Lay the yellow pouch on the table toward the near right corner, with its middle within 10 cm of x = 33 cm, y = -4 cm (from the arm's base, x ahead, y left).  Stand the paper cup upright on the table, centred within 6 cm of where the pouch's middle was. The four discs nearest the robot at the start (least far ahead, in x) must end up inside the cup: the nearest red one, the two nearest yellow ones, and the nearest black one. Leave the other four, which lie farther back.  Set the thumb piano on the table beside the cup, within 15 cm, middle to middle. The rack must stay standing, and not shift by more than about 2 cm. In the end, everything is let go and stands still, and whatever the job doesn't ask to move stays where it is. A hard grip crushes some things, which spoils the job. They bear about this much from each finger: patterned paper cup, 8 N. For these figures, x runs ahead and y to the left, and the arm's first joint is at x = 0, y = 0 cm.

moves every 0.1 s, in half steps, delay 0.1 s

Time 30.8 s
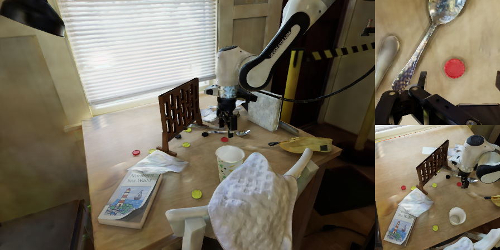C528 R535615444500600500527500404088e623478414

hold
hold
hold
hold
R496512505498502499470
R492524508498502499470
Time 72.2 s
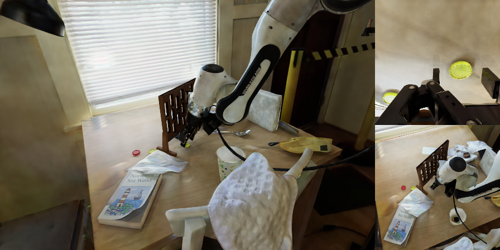C528 R492620439470593521443500418058e594490393

R491508501
R496502498
hold
R499496497
R502496496
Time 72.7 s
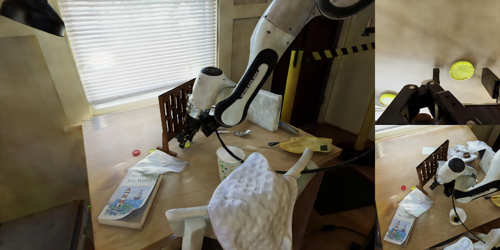C528 R490622439469593521444500417058e593493393

R502496496
R502498494
R503498497
R503498497
R505498498
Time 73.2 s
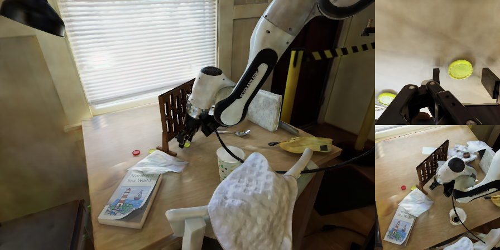C528 R490622439469593521444499417058e593493393

R505498498
R505498498
R505498498
R505498498
R505498498
R505498498
R503496499
R503496499
R502496501
hold
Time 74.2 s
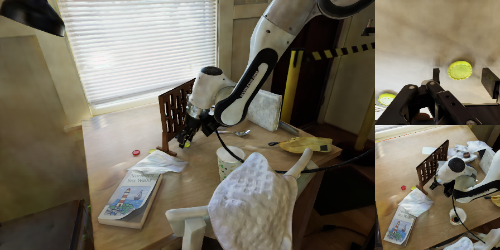C528 R490622439469593521444499417058e593492393

hold
hold
hold
hold
R500502500501500498460
R500502500501500498460
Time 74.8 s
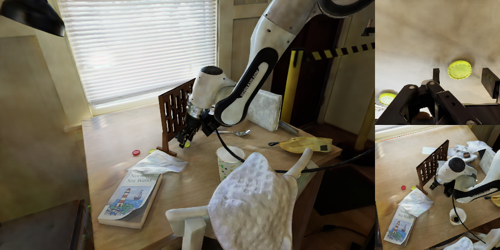C528 R490621439469593521444499417057e593492393

R499500502501500498460
R499500502500500500460
R497500501500500500463
R497500501500500500471
R497500501500500500471
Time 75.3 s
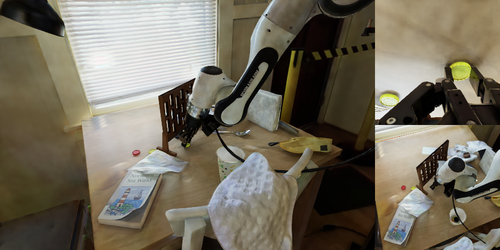C528 R491622439469593521444500417029e593492393

R497500501500500500471
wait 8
R503482497
R507460494
R527428466496502498490
R553404435493504495490
R582394402486512488490
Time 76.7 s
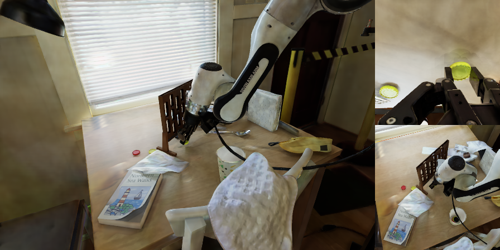C528 R490617438469593520444499417029e594488392

R602390380480518481490
R617392364477522477490
R623398360476524475490
R627406360478524476490
R627414364480524475490
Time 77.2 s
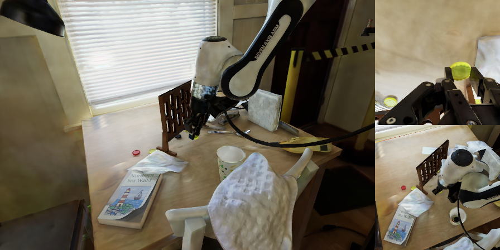C528 R502599416481598510436496423029e603466384

R628426367485522474490
R626436368487518475490
R615462379491514479490
R603486391495510485490
R577528428499508491490
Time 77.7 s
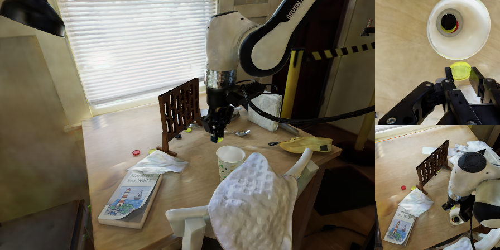C528 R520588390498600499430498429029e614451375

R554560458502508496490
R529576486502508501490
R512584503503508503490
R501574513505506504490
R495562513505504504490
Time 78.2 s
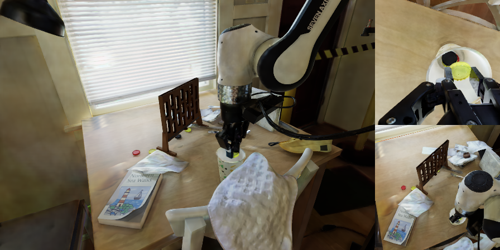C528 R530597381502600497429500430029e614450372

R491540511507504505490
R488522513507504505490
R487512512507504505490
R486508514507504505490
R486506514507504503490
